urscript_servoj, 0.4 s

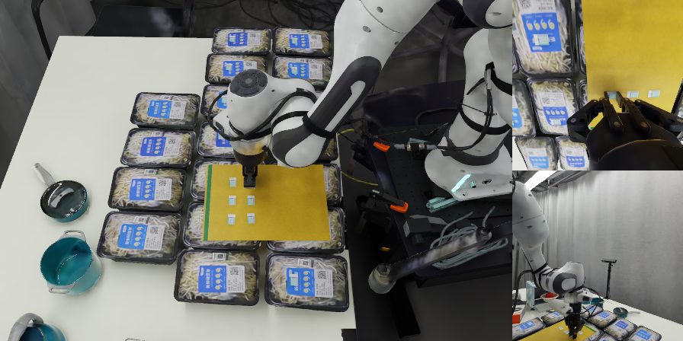R joints 15 19 -6 -132 4 151 5, 521 80 88, 0 0 -100, -2 100 0, 24. Camera 485 667 1036, 2 -54 -84, -100 -4 0
servoj([0.2695, 0.3253, -0.1119, -2.3004, 0.0660, 2.6344, 0.0911])
rq_move(185)

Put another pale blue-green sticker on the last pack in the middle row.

servoj([0.3013, 0.2619, -0.1093, -2.2830, 0.0417, 2.5632, 0.1464])
rq_move(254)
